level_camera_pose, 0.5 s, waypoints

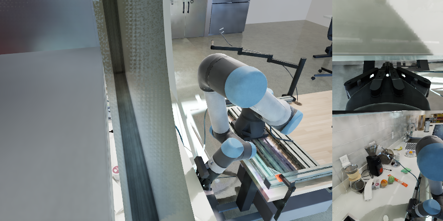R 138 877 629, -44 90 2, -24 -14 96, 1. Camera 774, 0 58 81, 100 0 0
R535719407456590502476486596001

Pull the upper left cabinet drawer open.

R538720408458591502476486596000
